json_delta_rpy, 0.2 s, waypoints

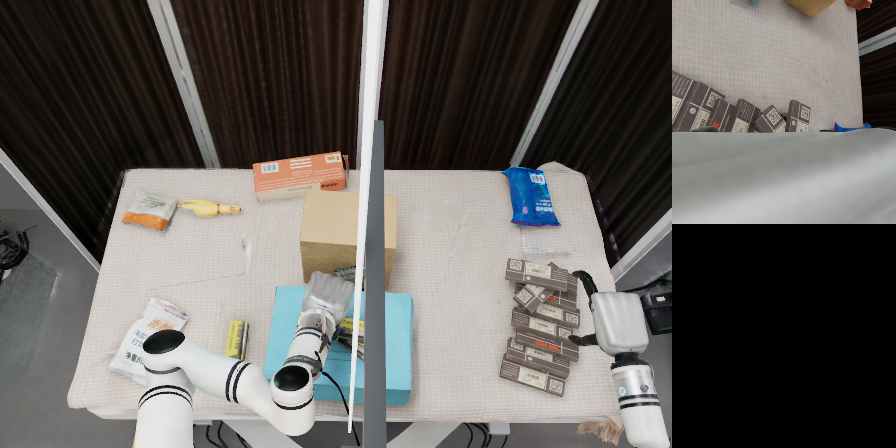R 365 -401 202, 48 51 -71, 83 1 56, 106, tips -24 62 142, -31 155 142, -31 76 88, -43 78 70, -59 76 60. L 341 36 170, -9 -21 -97, 98 -22 -4, 60, tips 0 83 130, 17 130 150, 19 75 87, 34 77 76, 49 78 63. Camera -33 17 1200, 49 2 -87, 3 -100 -1

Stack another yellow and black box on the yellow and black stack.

{"left": {"position": {"x": -0.3, "y": 0.0, "z": -7.7}, "rotation": {"roll": 0.2, "pitch": 0.0, "yaw": -0.2}, "grip": 0.63, "thumb": {"thumb_x": -0.1, "thumb_y": 0.4, "thumb_z": -0.4}, "index": {"index_x": 0.0, "index_y": -0.5, "index_z": 0.0}}}
